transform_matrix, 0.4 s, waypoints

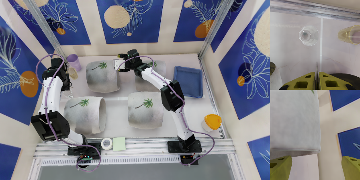R 529 92 204, 58 70 -41, 65 -9 76, 63. L 345 417 219, 33 33 -88, 93 3 36, 3. Camera -153 -22 988, 50 1 -86, -2 -100 -2
right matrix: -0.495 0.649 0.578 0.529 0.706 -0.088 0.703 0.092 0.507 0.756 -0.414 0.204; gripper: 0.063
left matrix: -0.145 0.931 0.334 0.345 0.945 0.030 0.326 0.417 0.293 0.363 -0.884 0.219; gripper: 0.003

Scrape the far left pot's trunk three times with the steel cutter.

right matrix: -0.495 0.648 0.578 0.529 0.705 -0.089 0.703 0.092 0.507 0.756 -0.413 0.204; gripper: 0.064
left matrix: 0.010 0.807 0.591 0.381 0.970 -0.151 0.189 0.389 0.242 0.571 -0.784 0.276; gripper: 0.000
